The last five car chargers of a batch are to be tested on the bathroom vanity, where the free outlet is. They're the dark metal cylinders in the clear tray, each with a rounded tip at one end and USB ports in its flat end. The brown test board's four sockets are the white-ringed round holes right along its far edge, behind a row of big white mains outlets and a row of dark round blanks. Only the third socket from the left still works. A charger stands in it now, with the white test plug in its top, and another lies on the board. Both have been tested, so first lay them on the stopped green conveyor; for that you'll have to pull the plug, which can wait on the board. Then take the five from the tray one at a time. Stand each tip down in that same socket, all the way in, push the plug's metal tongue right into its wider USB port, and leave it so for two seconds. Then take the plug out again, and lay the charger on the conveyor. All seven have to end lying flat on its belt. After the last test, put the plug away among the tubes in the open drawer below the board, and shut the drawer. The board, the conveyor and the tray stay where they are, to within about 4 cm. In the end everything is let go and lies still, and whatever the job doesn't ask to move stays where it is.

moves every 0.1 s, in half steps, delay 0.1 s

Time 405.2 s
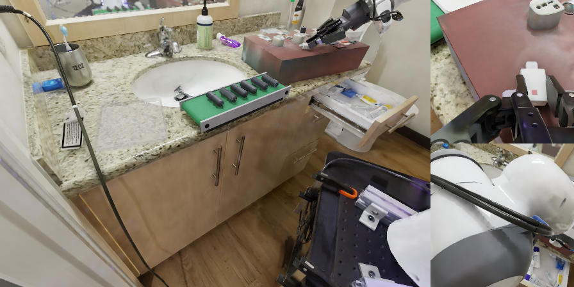C544 R583561439424564508509499600023e605455335

R503428507511484459490
R502432512512482451490
R505440521513482447490
R509448530515482448490
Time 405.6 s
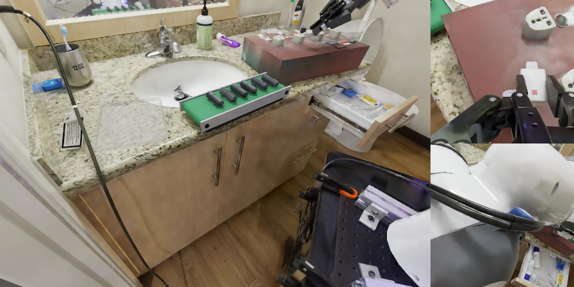C544 R583551441436576506499490600023e603451330

R514458541515482448490
R517466547515482448490
R520474554515482448490
R519480560515482446490
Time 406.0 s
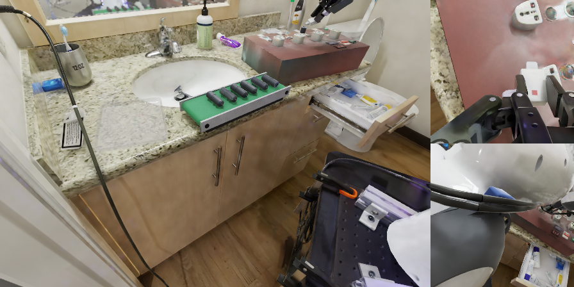C544 R584544447456589508484483597023e600450327

R520486566515482446490
R521494572515482446490
R520500576515482446490
R521506580517482446490
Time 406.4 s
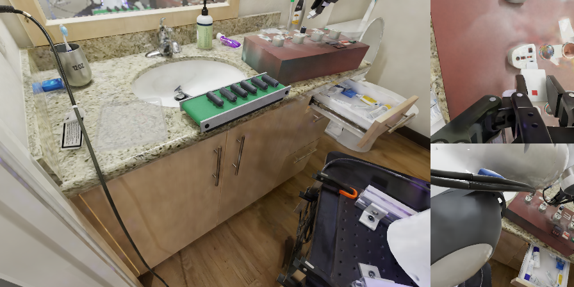C544 R586540454478597513469481593023e596451328

R521508582517482444490
R521510582517482444490
R519512582517482444490
R517514582519482444490
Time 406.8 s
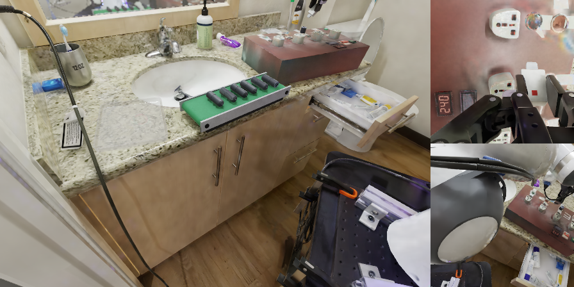C544 R588541464500598520455482587023e591455332

R517518580519482444490
R518520578519482444490
R513514559513486459490
R510516552512488461490
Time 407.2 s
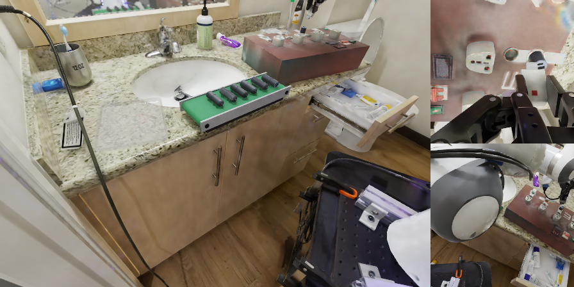C544 R590544473521593529442488581023e585460337

R511512546514488464490
R511512544514488464490
R506508535511492471490
R504508527510492475490
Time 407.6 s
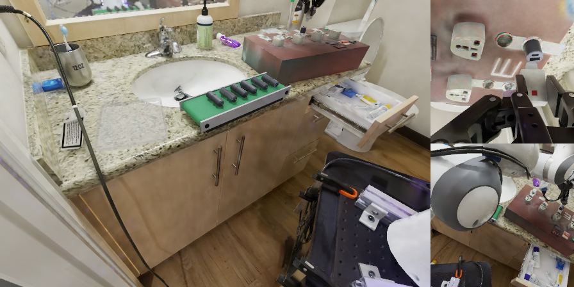C544 R592547478532588536436493576023e581464339

R504506525510494475490
R504506523510492475490
R501508518510492477490
R501510516510492477490
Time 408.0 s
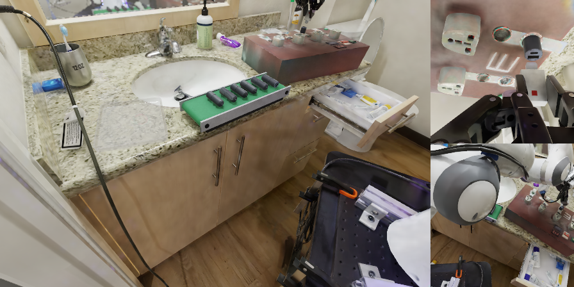C544 R593550481539583540433496574023e578466340

R500508512507494481490
R501504508507496485490
R501500508506496487490
R501496506506498489490
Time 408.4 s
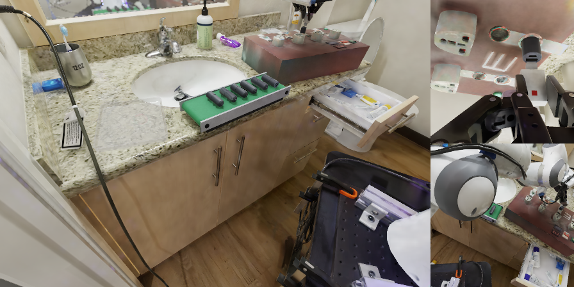C544 R593552483543580542431499572023e575468341

R501494504506498491490
R500494502505498493490
R498494502503498492490
R498494502503498492490
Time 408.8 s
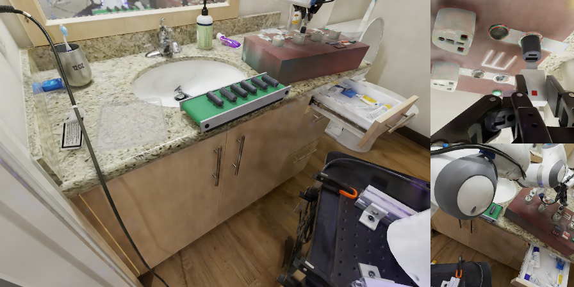C544 R593552483544579544430499572023e575469341

R498496502503498494490
R498498502
hold
hold
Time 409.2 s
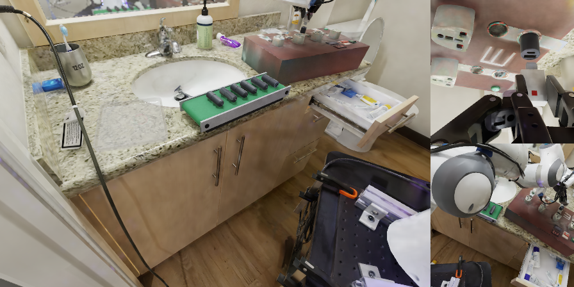C544 R592551483545577545430500571023e574469341

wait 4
R500502500
R500502498
R500506498
R500510498
R500512500
R498512500
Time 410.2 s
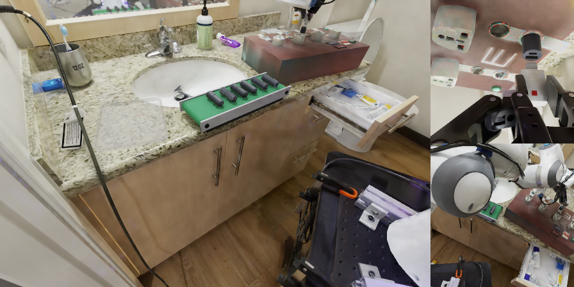C544 R593552483545577545430500571023e573469341

R498512502
R498510502
R500508502
R502506502
